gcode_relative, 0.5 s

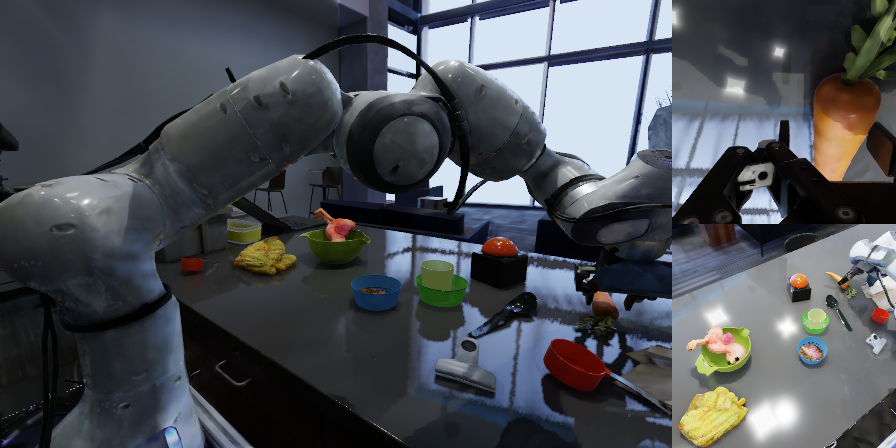R 734 -445 33, 48 12 -87, -26 96 -2, 58. Camera -110 -447 345, 73 65 -21, 67 -75 -2

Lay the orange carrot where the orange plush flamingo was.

G91 G1 X-36.6 Y1.9 Z75.4 A0.1 B0.2 C-0.2 S84.2
